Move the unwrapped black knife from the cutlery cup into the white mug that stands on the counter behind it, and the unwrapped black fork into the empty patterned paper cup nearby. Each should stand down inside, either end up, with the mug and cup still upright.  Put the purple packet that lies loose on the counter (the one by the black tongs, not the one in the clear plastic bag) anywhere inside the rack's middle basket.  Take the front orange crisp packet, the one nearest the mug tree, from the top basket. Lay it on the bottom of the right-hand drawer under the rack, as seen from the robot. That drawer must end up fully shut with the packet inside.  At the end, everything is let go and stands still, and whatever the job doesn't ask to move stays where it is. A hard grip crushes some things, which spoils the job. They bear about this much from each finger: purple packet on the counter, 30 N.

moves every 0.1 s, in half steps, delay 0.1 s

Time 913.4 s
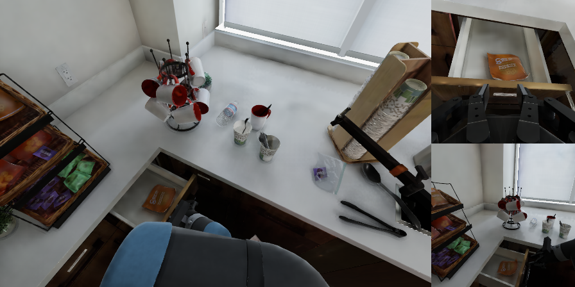C554 R462696310446570547549481585040

R500626542474496506500
R498658544469496509500
R498670538469496509500
R496648526472496507500
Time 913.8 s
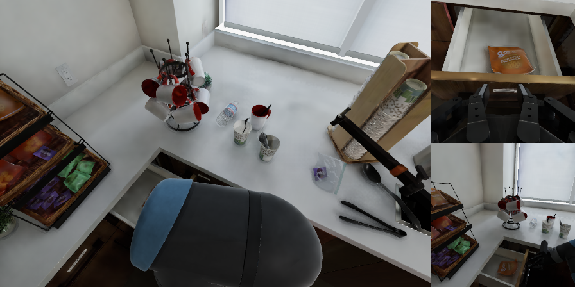C554 R462711315443573538548492587040

R496608516482496506500
R497568508488498503500
R496536504
R498518502
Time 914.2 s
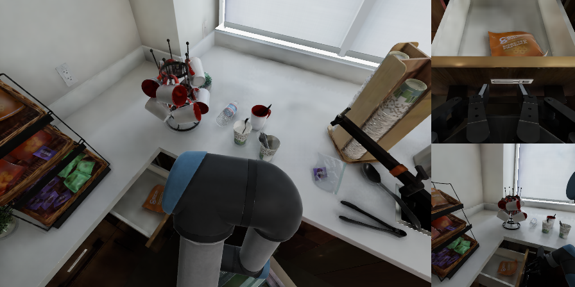C554 R462723317441574532548500588040

R498508502
R498506502
hold
hold
